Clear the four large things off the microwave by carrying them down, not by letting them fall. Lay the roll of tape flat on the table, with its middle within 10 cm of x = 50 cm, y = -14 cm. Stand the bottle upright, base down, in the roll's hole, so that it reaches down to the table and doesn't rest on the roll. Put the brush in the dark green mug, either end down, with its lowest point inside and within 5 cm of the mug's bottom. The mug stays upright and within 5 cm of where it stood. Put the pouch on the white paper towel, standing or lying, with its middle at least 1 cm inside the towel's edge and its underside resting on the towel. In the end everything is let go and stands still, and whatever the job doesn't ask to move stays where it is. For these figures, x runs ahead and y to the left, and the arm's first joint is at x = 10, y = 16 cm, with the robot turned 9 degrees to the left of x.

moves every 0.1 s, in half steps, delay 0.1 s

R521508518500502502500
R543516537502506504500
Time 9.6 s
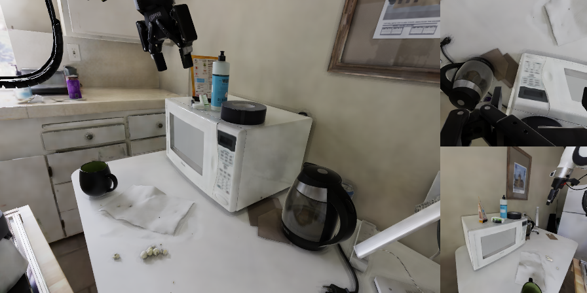C523 R476511371528596509428515567089e361458295

R562522556502508506500
R577524568503510508500
R575522571503510508500
R580520574505510508500
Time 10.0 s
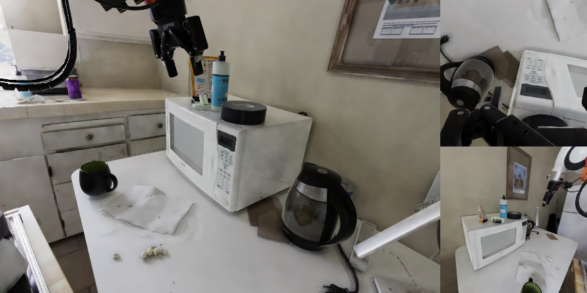C523 R482515376527596508429514569089e367454300

R580518576505510508500
R573514571505510508500
R574514573505510508500
R578516574505510508500
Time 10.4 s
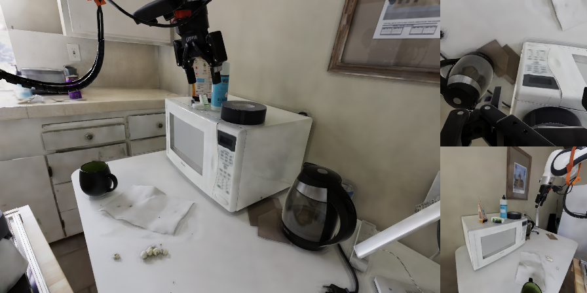C523 R492519385525597508432512572089e378449309

R573514571507510508500
R576516573507510508500
R580518574507510508500
R573516571505510508500
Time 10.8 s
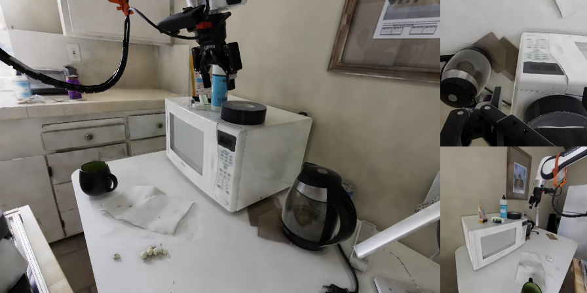C523 R501522393522597508435508575089e389447319

R578516574505510508500
R580518576505510508500
R575516571505510508500
R575516571505510508500
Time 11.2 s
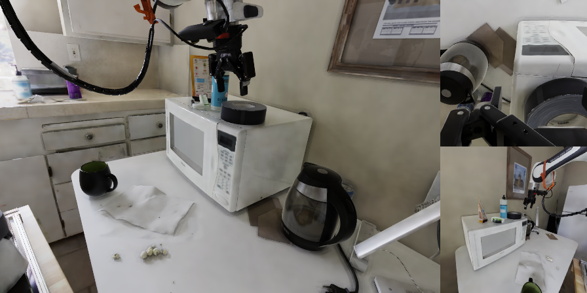C523 R511526402519598508437506578089e399447328

R571516567504510506500
R565512561504510506500
R554508552502508506500
R543504545502508506500
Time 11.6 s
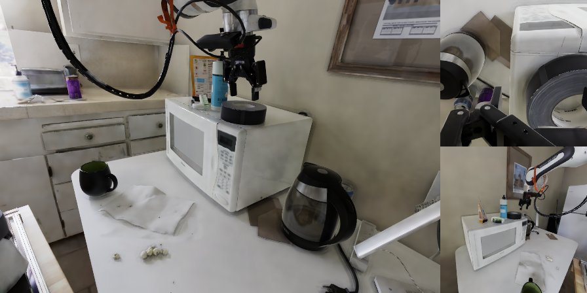C523 R520530410518598509440503580089e409450336

R535502537502506506500
R526500530502506506500
R520498525500504506500
R518496521501504508500
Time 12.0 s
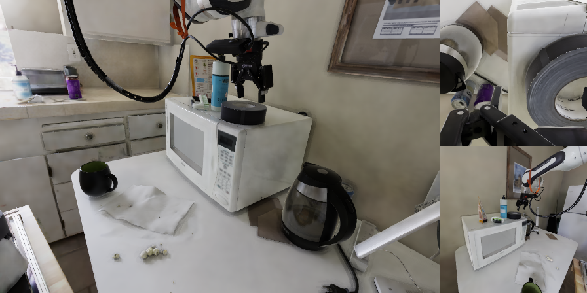C523 R525531414517598510442502581089e414452341

R515496519501504508500
R515496519500504506500
R515498519500504506500
R509498515500504506500
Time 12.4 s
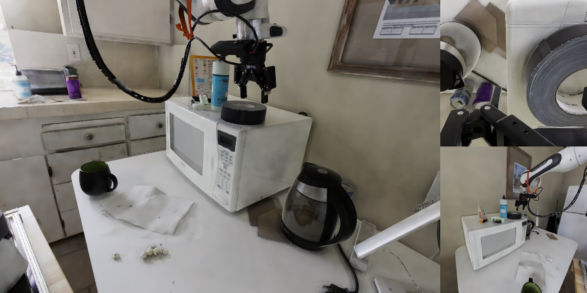C523 R528532417517598510442502582089e417454343

R505496512500504506500
R500494506500504506500
R498492504500504506500
R496492504500504506500
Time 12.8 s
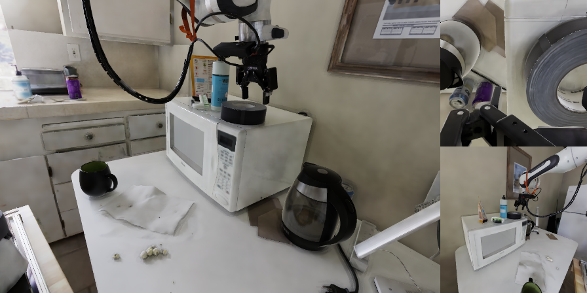C523 R529532418516598510443501582089e419455344

R496492504
R498494504
R500496502
hold
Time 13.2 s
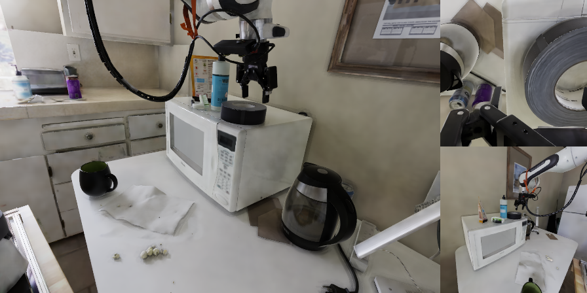C523 R529531418514598510444500583089e419455345

hold
hold
hold
hold
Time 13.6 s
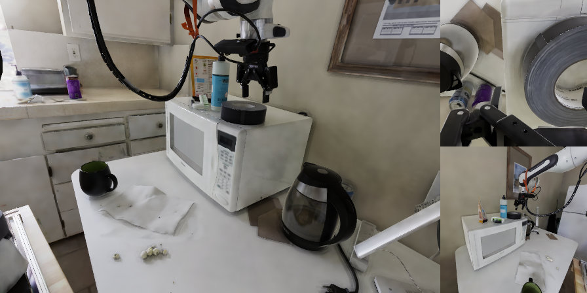C523 R529532418514599510444500583089e420455345

hold
R502518504
R505536508
R505534508
R507542510
R509540509
R511538509504498494500
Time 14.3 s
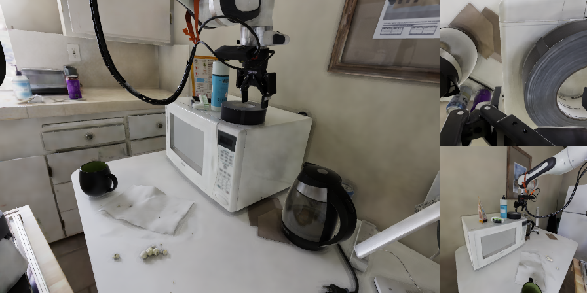C523 R529536419512599508444500583089e421456347

R509530507504498494500
R506526506504498494500
R506522506504498496500
R506522504504498496500
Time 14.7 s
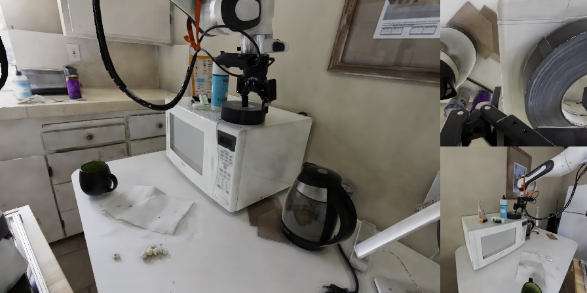C523 R529540419512599508444500583089e422457348

R506524504504498496500
R506526504504498494500
R506526504504498494500
R506520504504498494500
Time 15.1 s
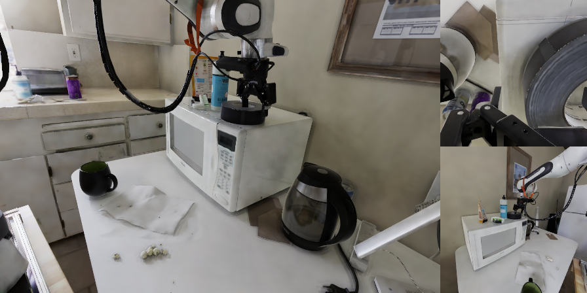C523 R530543420512599508444500583089e423458349

R504512504504498496500
R504506502504498496500
R502504502504498496500
R504504502504498496500
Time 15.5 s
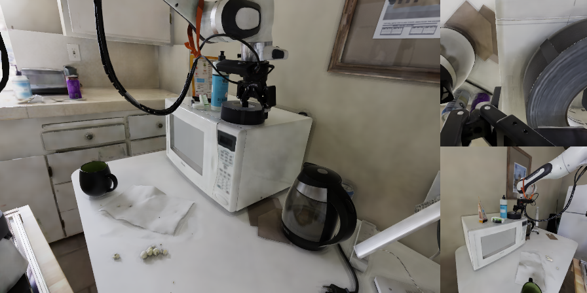C523 R530544420512599508444500583089e423458349

R504504502504498496500
R502504502504498496500
hold
R496502498
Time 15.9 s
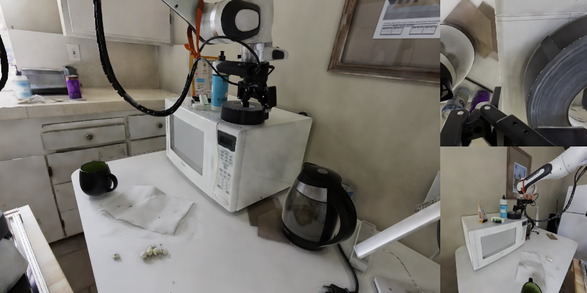C523 R531545420514599509444500583089e423458349

R496498496
R494494496
R494492498
R496494498
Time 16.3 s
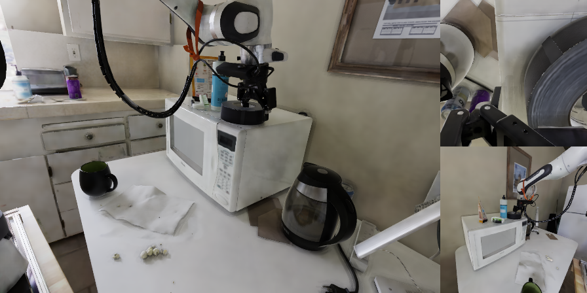C523 R531546420514599509444500583089e423458349

R496496498
hold
hold
hold
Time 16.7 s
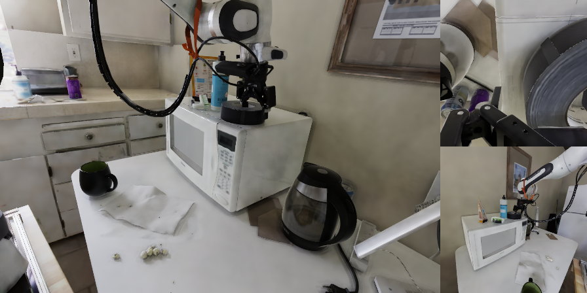C523 R530545420514598510444500583089e422457348

hold
hold
hold
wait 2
R502500502500500500460
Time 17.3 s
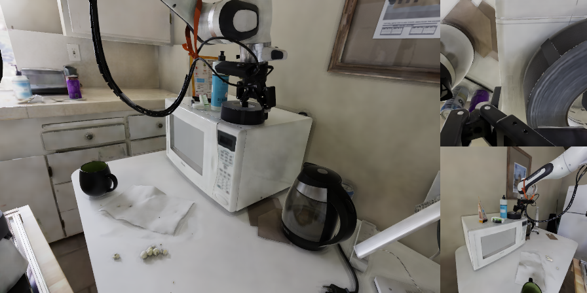C523 R530545420514598510444500583089e422457348

R502500502500500500460
R502500502500500500460
R502500502500500500460
R502500502500500500460
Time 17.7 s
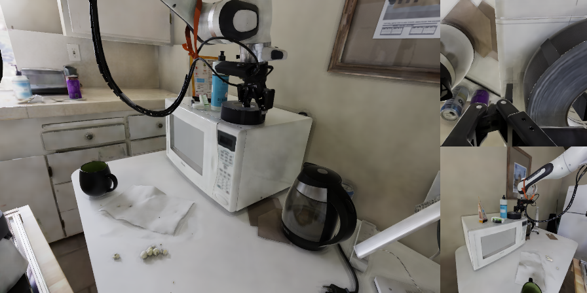C523 R530545420514598510444500583061e422457348

R502500500500500500460
R502502500500500500460
R504502498500500500460
R504502498500500500460
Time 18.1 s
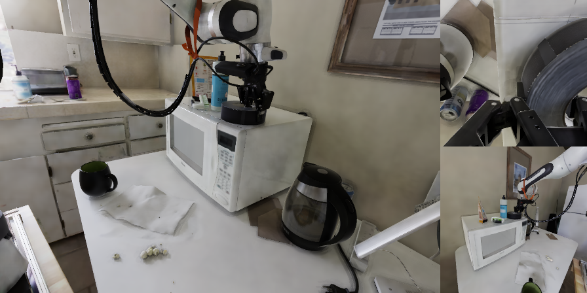C523 R530545420514598510443500582044e422457348

R504502498500500500460
R504502498
R504502498
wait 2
R499472488
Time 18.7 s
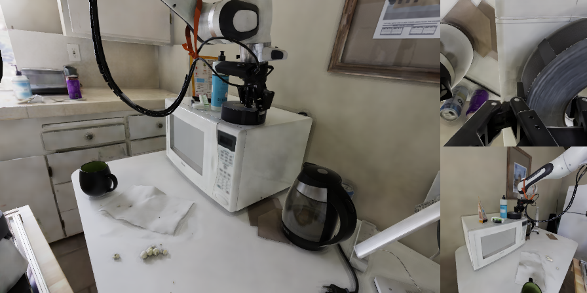C523 R530545420514598510443500582044e422457348

R496444476
R492434450500504500490
R485426429500506500490
R478422421500506500490
